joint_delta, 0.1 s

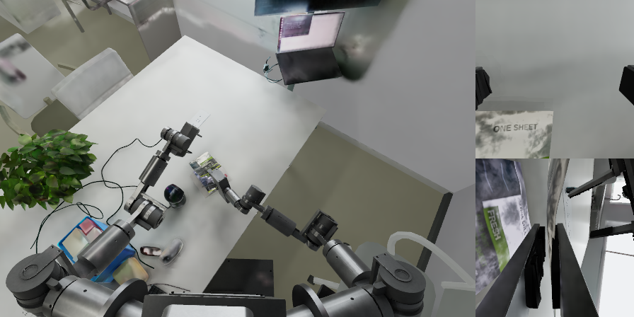R joints 138 -89 -141 -62 1 42 -57, 567 100 89, 73 56 -40, 31 24 92, 6. L joints 27 96 -75 -39 -7 80 -86, 731 196 83, 35 -24 -91, 75 -50 42, 96. Camera 38 -46 1321, 44 1 -90, 3 -100 1

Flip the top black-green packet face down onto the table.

R445513545440420445593496 L499482494487496517507500
